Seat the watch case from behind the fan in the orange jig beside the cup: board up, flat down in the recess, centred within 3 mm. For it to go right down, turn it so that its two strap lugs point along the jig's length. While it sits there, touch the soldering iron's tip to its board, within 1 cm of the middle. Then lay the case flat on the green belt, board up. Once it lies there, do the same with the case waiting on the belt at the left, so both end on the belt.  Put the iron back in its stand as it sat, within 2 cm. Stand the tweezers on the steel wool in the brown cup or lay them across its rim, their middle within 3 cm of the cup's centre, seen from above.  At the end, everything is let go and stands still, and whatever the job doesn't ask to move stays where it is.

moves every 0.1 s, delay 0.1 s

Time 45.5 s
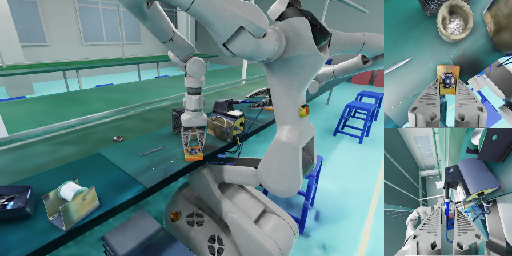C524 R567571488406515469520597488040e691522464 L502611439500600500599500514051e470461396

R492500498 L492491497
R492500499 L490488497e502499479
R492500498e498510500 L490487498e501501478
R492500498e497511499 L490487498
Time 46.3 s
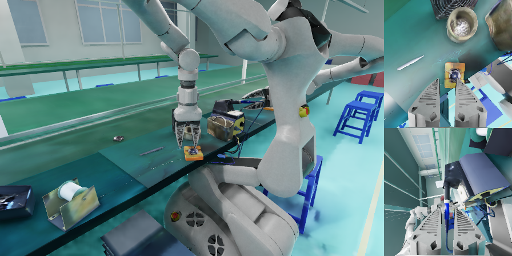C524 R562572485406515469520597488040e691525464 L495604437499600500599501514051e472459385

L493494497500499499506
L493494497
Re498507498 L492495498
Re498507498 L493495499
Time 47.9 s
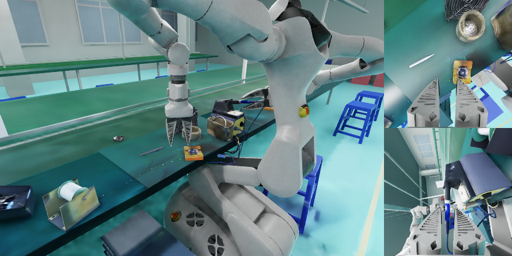C524 R561571485406515469519597488040e690527463 L487600433500600500599500515056e472465372

L498498499
L498498499
L498497499
L498497499
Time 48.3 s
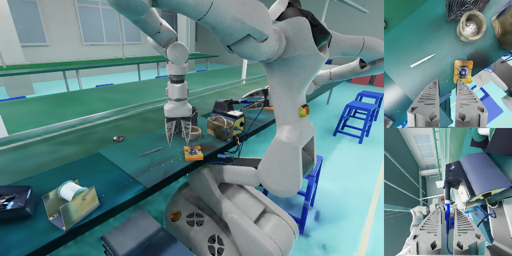C524 R561571485406515469519597488040e690527463 L486599433500600500599500515056e472466371

L498498499
L498498499
L498498499
R500500500500500500460 L499498499
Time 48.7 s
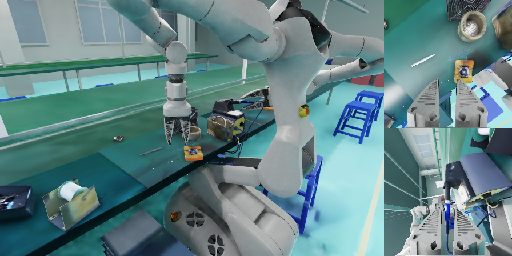C524 R561571485406515469519597488040e690527463 L486599433500600500599500515056e472466370

R500500500500500500460
R500500500500500500480
R500500500500500500486
R500500500500500500486
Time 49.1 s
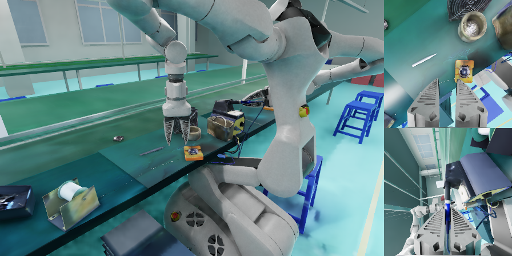C524 R561571485406514469519597488015e690527463 L485598432500600500599500515056e473466370

R500500500500500500486
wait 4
R504496497498500498490
R507493494496500496490
R505494493497500497490
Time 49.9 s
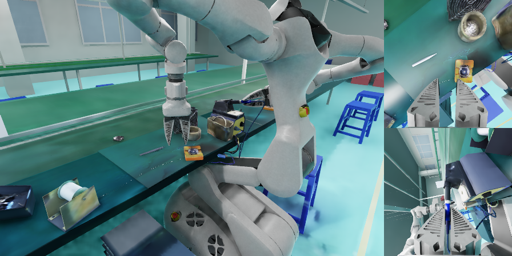C524 R562570485406515469521597486015e690525463 L485598432500600500599500515056e473466369

R506496491
R509495491e499498485
R511494490499500499490e498497483
R507495494
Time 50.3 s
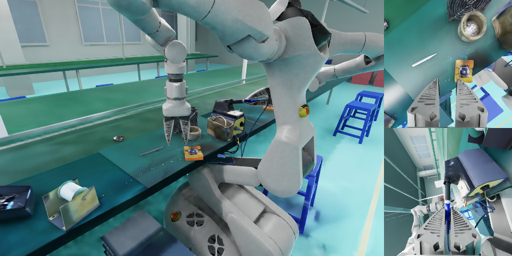C524 R565569482407517468523596484015e691522459 L485598432500600500599500515056e473466369

R507496493
R509495491
R511494490
R511494490
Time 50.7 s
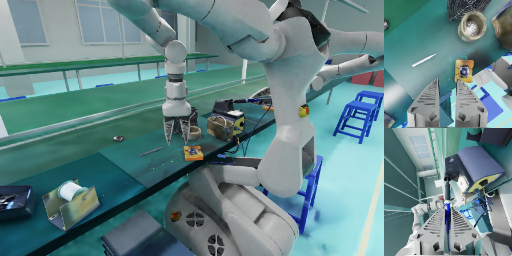C524 R568567479407517468523596484015e690521454 L485598432500600500599500515056e473466369

R510495490
R510495490
R510495490e499489489
R510495490e499487490
